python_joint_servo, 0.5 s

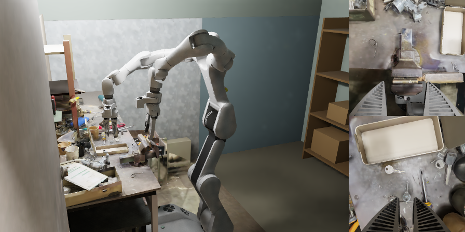R joints 13 -31 -100 -71 24 -52 61, 458 -180 57, 1 4 -100, 96 -27 0, 28. L joints -61 42 143 -125 -172 14 51, 298 147 171, 16 0 -99, 2 -100 0, 81. Base. Camera 738 1708 863, -33 -88 -34, -94 35 0
right.servo_j([0.222, -0.538, -1.751, -1.235, 0.417, -0.913, 1.061])
right.gripper.move(0.028)
left.servo_j([-1.060, 0.734, 2.499, -2.183, -3.009, 0.249, 0.890])
left.gripper.move(0.081)
base.move(0.000, 0.000, 0.000)

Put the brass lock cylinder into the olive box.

right.gripper.move(0.030)
left.servo_j([-1.010, 0.709, 2.497, -2.132, -3.008, 0.263, 0.878])
left.gripper.move(0.082)
